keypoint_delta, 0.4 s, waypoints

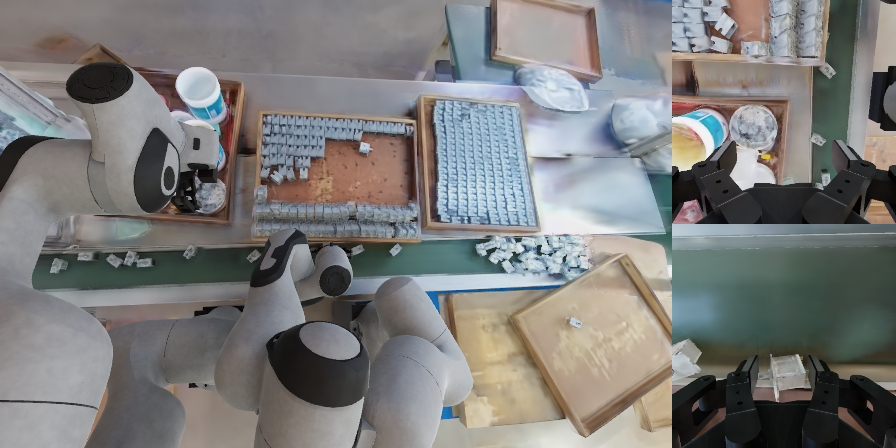R 76 958 158, 3 93 36, -100 5 -3, 44. L -238 645 241, 0 100 0, 4 0 -100, 85. Camera 960, 10 96 24, 99 -10 0

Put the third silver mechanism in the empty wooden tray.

R523388480450520428533513446
